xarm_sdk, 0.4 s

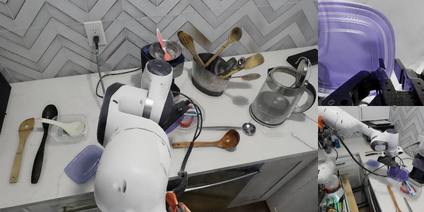R 491 -155 114, 16 9 -98, -48 88 1, 21. Camera -1 -39 865, 59 -20 -78, -31 -95 0
arm.set_servo_cartesian([491.0, -155.0, 113.6, 179.6, 10.5, -151.7])
arm.set_gripper_position(201)

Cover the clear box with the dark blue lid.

arm.set_servo_cartesian([499.8, -218.5, 119.6, 179.9, 10.5, -158.9])
arm.set_gripper_position(0)
